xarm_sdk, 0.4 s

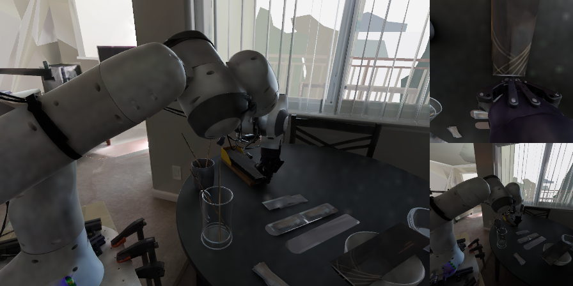R 702 85 39, 0 0 -100, 99 -12 0, 0. Camera 52 -504 562, 51 76 -39, 83 -56 1
arm.set_servo_cartesian([702.3, 84.6, 39.0, -179.7, -0.1, 83.1])
arm.set_gripper_position(1)

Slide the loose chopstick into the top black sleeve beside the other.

arm.set_servo_cartesian([700.9, 77.9, 48.2, -179.7, -0.1, 83.1])
arm.set_gripper_position(384)
